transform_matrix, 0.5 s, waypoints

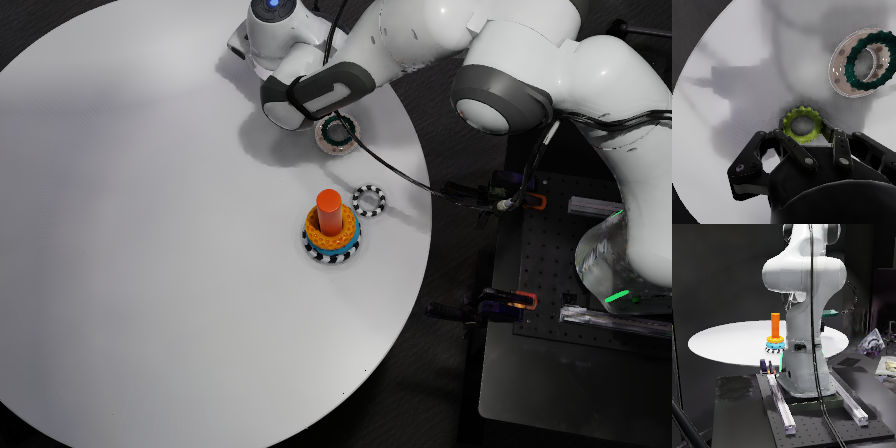R 619 -229 13, 1 2 -100, -32 95 1, 67. Camera 413 429 1489, 5 -29 -96, -99 -15 0
matrix: -0.947 -0.321 0.011 0.619 -0.321 0.947 0.017 -0.229 -0.016 0.012 -1.000 0.013; gripper: 0.067

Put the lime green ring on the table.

matrix: -0.944 -0.330 -0.001 0.619 -0.330 0.944 0.001 -0.232 0.000 0.001 -1.000 0.010; gripper: 0.026
